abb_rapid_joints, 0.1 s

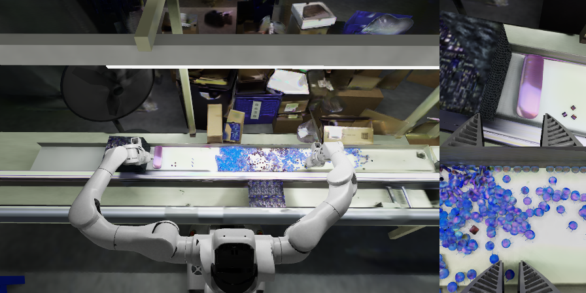R joints 31 -53 -139 -56 110 -44 10, 600 -513 19, 29 0 -96, -1 -100 0, 17. L joints -67 88 141 -103 -127 50 43, 552 471 186, 46 10 -88, 20 -98 -1, 71. Camera -174 41 1381, 56 0 -83, 0 -100 0
T_ROB_R: MoveAbsJ [31.3,-53.0,-139.4,-55.8,110.2,-44.5,10.0], vmax, fine, tool0;
T_ROB_R: g_MoveTo 17.2;
T_ROB_L: MoveAbsJ [-67.0,87.8,140.5,-102.7,-127.3,49.6,42.5], vmax, fine, tool0;
T_ROB_L: g_MoveTo 70.9;

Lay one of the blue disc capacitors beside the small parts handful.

T_ROB_R: MoveAbsJ [31.1,-52.9,-139.4,-55.7,110.3,-44.3,10.0], vmax, fine, tool0;
T_ROB_R: g_MoveTo 17.1;
T_ROB_L: g_MoveTo 71.8;
